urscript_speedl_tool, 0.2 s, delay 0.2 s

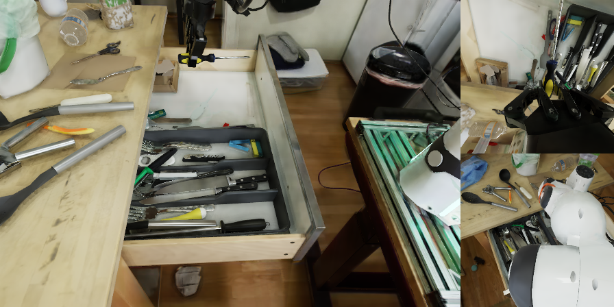R -79 389 655, -19 98 -5, 27 0 -96, 29. Camera 666, 5 76 65, 100 -6 0

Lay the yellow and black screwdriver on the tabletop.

speedl(in_tool([-0.073, 0.062, 0.007, -0.02, 0.02, -0.14]), a=5)
rq_move(255)
